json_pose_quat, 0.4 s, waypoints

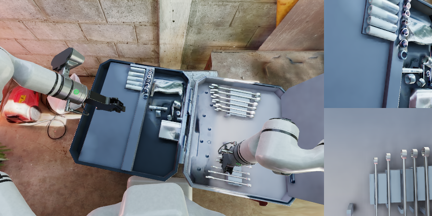R 181 -222 58, -6 -1 -100, -98 17 6, 3. L 342 138 142, 0 -55 -84, -1 -84 55, 17. Camera 152 0 705, 33 -1 -94, 1 -100 1
{"right": {"position": [0.181, -0.222, 0.058], "rotation": [0.028, 0.643, -0.765, -0.016], "gripper": 0.003}, "left": {"position": [0.342, 0.138, 0.142], "rotation": [0.287, 0.958, -0.002, 0.001], "gripper": 0.017}}

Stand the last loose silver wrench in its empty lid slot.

{"right": {"position": [0.179, -0.221, 0.044], "rotation": [0.029, 0.644, -0.764, -0.017], "gripper": 0.000}}
